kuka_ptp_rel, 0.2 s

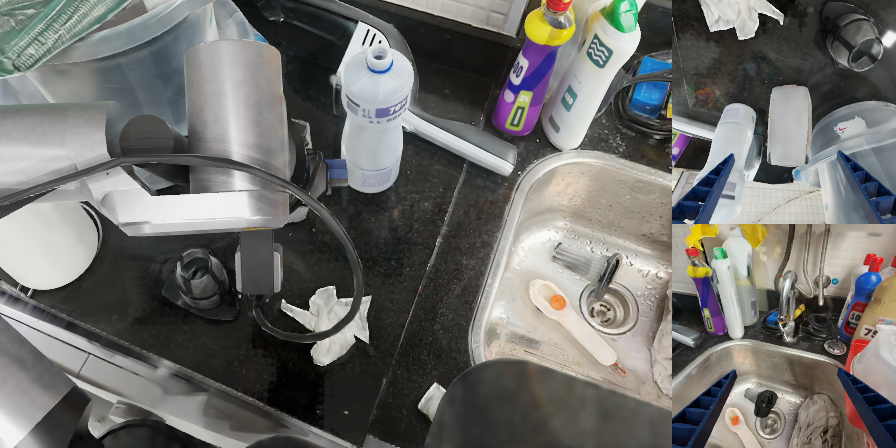R joints -8 -15 -41 -136 123 -77 64, 436 -312 161, 92 26 -28, 28 -96 3, 101. L joints -119 94 -82 -132 -82 -86 4, 350 260 203, 38 14 -92, -34 94 0, 100. Camera 31 70 813, 43 16 -89, 34 -94 0

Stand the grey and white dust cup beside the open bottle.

L: PTP_REL {A1 -0.11, A2 0.00, A3 0.07, A4 -0.14, A5 0.09, A6 -0.04, A7 -0.11}
L: GRIP(101.0)
